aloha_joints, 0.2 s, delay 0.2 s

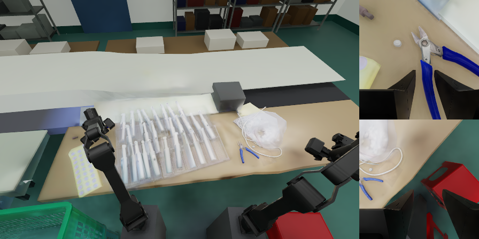R joints -60 95 96 -77 -10 -20, 198 -512 216, 27 -12 -96, -61 -79 -8, 40. L joints 33 129 91 -21 -8 -19, 436 544 16, 35 39 -85, 80 -59 6, 26. Camera -117 62 843, 64 1 -77, 2 -100 1
[0.580, 2.248, 1.586, -0.374, -0.137, -0.332, 0.31, -1.054, 1.657, 1.674, -1.342, -0.177, -0.352, 0.47]

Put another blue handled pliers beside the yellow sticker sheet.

[0.543, 2.070, 1.611, -0.582, -0.151, -0.349, 0.31, -1.054, 1.657, 1.674, -1.342, -0.177, -0.352, 0.47]
